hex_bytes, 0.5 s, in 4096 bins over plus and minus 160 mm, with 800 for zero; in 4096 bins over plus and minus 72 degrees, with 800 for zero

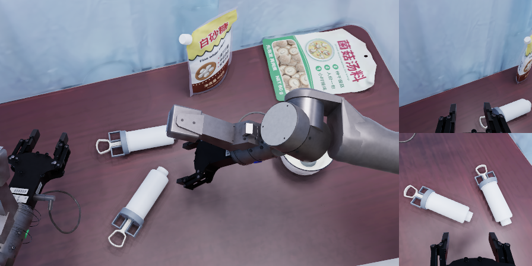R -25 730 284, -63 77 10, 13 -2 99, 64. L -263 653 299, 13 26 96, 99 0 -13, 44. Camera 846, 0 90 43, 100 0 0

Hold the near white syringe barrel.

8D97859259627C963115F8008008008008008005B6
